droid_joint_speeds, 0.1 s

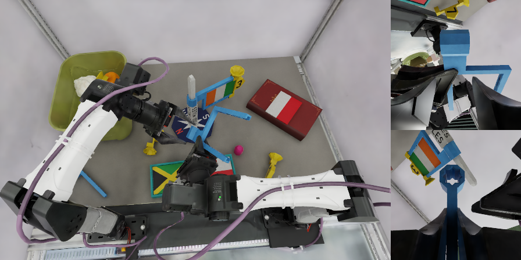R joints 85 93 77 -50 64 -77, 201 5 271, 91 10 -41, 18 79 59, 14. L joints -26 89 91 -72 42 -80, 227 46 291, -6 -71 -70, 75 -49 43, 56. Camera -33 32 816, 45 -3 -89, -7 -100 -1

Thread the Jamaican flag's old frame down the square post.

[0.00, 0.00, 0.00, 0.00, 0.00, 0.00, 1.00, -0.11, 0.00, -0.15, 0.26, -0.04, -0.14, 0.36]
